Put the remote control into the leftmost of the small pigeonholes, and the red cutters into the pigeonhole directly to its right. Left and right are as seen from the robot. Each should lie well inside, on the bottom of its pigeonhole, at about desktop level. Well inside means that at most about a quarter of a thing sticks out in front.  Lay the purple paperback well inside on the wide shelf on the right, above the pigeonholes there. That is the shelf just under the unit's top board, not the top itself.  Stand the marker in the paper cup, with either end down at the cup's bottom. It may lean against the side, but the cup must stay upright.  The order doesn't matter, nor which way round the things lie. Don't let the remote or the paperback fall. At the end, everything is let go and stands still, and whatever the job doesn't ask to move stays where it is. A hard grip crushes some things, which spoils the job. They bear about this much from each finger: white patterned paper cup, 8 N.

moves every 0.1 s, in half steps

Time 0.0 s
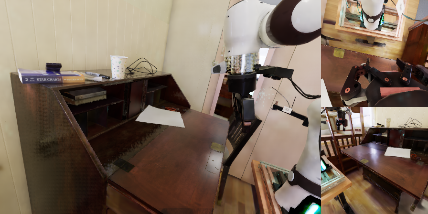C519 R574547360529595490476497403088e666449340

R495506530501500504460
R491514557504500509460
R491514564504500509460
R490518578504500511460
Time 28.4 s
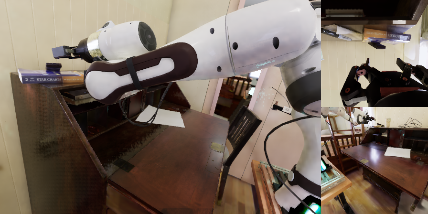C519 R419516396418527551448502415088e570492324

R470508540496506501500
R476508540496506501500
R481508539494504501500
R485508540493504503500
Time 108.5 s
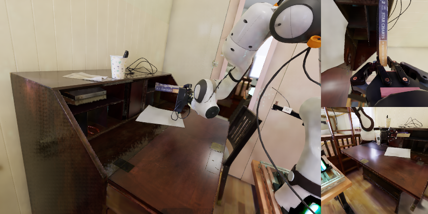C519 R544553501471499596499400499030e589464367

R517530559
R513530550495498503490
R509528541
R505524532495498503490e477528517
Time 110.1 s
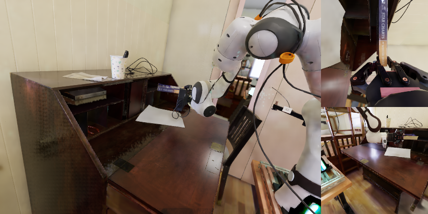C519 R548557515473499596499400499030e581473373

R506510499
R503508497
R501504496
R499502496
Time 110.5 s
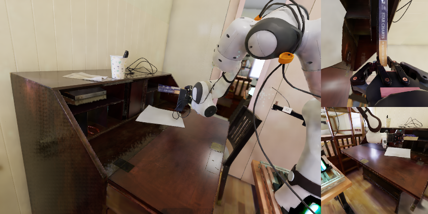C519 R549558515472501596499400500030e582473374

hold
hold
hold
R502498499
R502498499
R502498499
R502498499
R502498499
R502498499
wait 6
R483498521502496500490
R464498541502494500490
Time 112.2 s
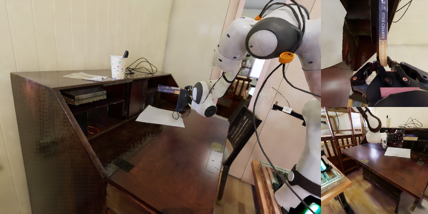C519 R548558515472501596500400501030e582473374

R443500561500492500490
R429504576500490500490
R419512575500490498490
R411522572500490498490
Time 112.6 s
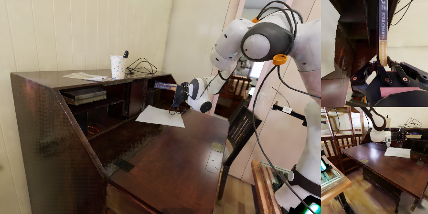C519 R541555523469499595501400500030e581476379

R405530564499492496490
R402534559499492496490e453592534
R400534559499494496490e455594535
R402532557
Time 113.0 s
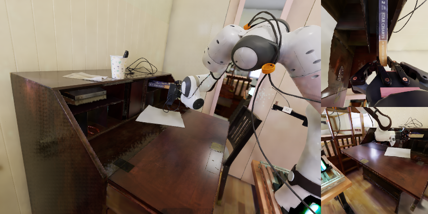C519 R529555530466499594501400500030e578483383

R402534557499496498490
R402534557499496496490
R402534557499494496490
R405534554499496496490
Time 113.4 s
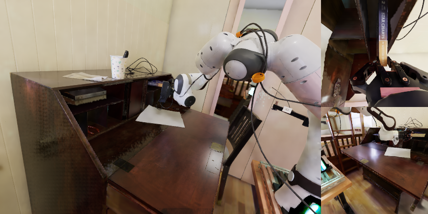C519 R518554536464499593502400500030e576491388

R424536544499496496490
R430544537499496494490
R435548530499496494490
R441550523499496494490
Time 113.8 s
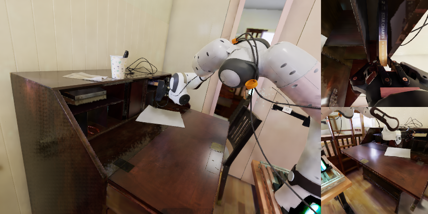C519 R512555541464499593502400500030e576497393

R449556517499496496490
R458558513499496496490
R463560508497498495490
R470554505497498495490
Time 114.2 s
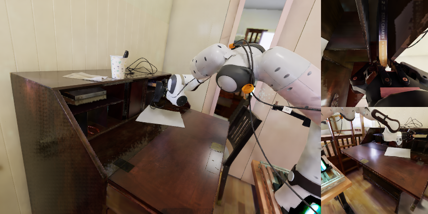C519 R509557543463499593502400500030e575502395

R470552503497498495490
R471552501499498496490
R473554502
R473556500499498496490
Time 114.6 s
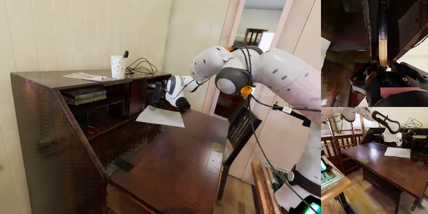C519 R508560544463499593502400500030e575504396

R473550500499498496490
R475544500
R476538498
R478536499
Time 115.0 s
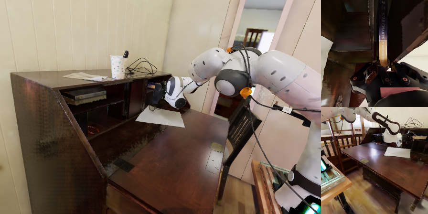C519 R507562544463499593502400500030e575506397

R478536499
R480534497
R484524498
R490510500
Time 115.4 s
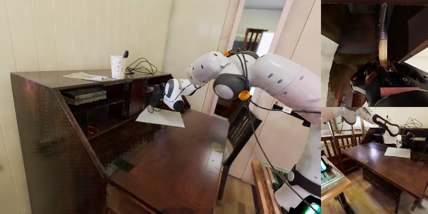C519 R505565544463500593501400500030e575509398

R494506499
R499506498
R500506498
R501506496
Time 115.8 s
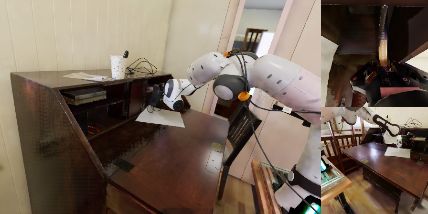C519 R504565544463499593501400500030e575510398

R501506496
R501506496
R501506496
R501506496
R501506496
R501506496
R501506496
R501506496
R501506496
R501506496
R501506496499500498517
R501506496499500498517
R501506496499500498517
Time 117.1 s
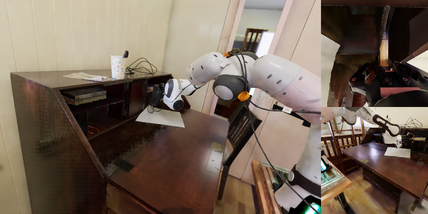C519 R504566544463501593500400501038e575510398

R500498498500500500509
R501488502
R501488502
R501488502
R501488502
R501488502
R501488502
R501490502
